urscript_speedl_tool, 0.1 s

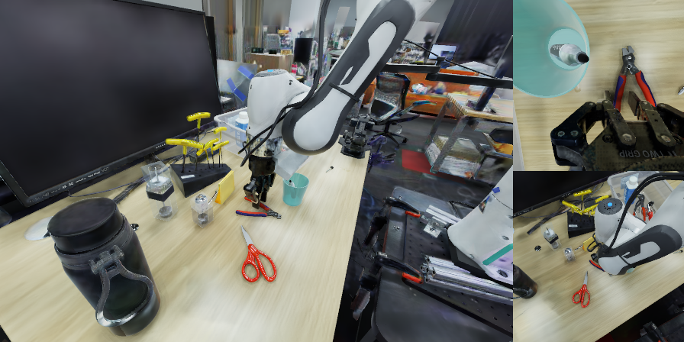R 33 403 458, 1 100 0, -55 1 -83, 34. Camera 420, 3 54 84, 100 -6 0

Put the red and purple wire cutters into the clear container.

speedl(in_tool([0.000, 0.000, 0.000, -0.01, -0.02, -0.03]), a=5)
rq_move(255)
